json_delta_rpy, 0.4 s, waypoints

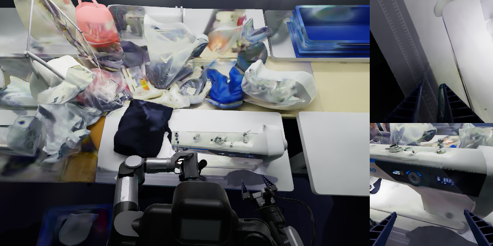R 240 -311 221, 92 27 -29, 28 -96 0, 103. L 289 33 47, 6 17 -98, 94 -35 -1, 35. Camera 61 6 1283, 41 3 -91, 3 -100 -2

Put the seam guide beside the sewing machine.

{"left": {"position": {"x": 22.0, "y": 89.4, "z": -0.3}, "rotation": {"roll": 1.9, "pitch": -1.1, "yaw": 1.0}, "grip": 0.34}}
